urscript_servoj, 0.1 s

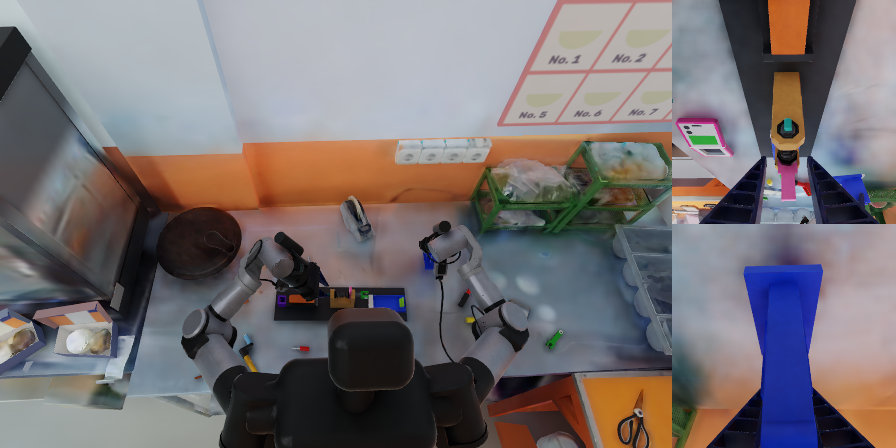R joints -52 -55 32 -79 -50 73 119, 557 -344 85, 39 -8 -92, 7 100 -6, 30. L joints -54 46 -30 -100 85 88 -50, 376 52 138, -3 -46 -89, 100 -5 0, 34. Camera -100 49 1320, 53 -3 -85, -5 -100 1
servoj([-0.9124, -0.9615, 0.5511, -1.3706, -0.8786, 1.2710, 2.0802]) # right
rq_move(181) # right
servoj([-0.9470, 0.7994, -0.5189, -1.7519, 1.4749, 1.5330, -0.8698]) # left
rq_move(170) # left

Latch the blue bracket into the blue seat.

servoj([-0.9132, -0.9701, 0.5473, -1.4726, -0.9637, 1.3356, 1.8707]) # right
rq_move(255) # right
servoj([-0.9229, 0.8285, -0.5002, -1.7566, 1.4940, 1.5372, -0.8401]) # left
rq_move(171) # left
